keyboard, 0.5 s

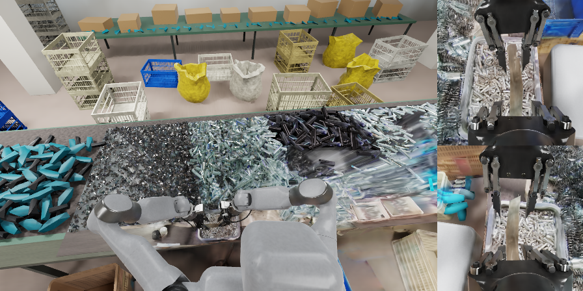R -12 1182 450, -43 90 -6, -14 0 99, 26. L -71 1183 442, 43 90 3, 7 0 -100, 44. Camera 1264, -1 74 67, 100 1 0

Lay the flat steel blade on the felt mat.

R> x26 L> d2 f5 x44
